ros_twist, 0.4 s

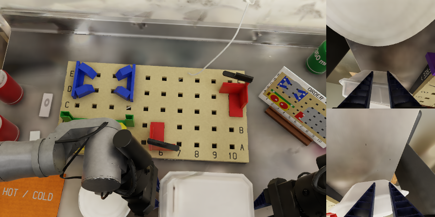R 172 -235 58, -22 42 -88, -98 -10 19, 29. L 203 0 55, -20 -34 -92, 98 -3 -20, 30. Camera 149 13 857, 34 -2 -94, 5 -100 3

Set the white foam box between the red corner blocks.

right_twist: {linear: {x: 0.001, y: -0.003, z: 0.167}, angular: {x: -0.04, y: 0.49, z: 0.01}}
right_gripper: {position: 0.030}
left_twist: {linear: {x: -0.003, y: 0.002, z: 0.141}, angular: {x: -0.03, y: 0.51, z: 0.01}}
left_gripper: {position: 0.030}
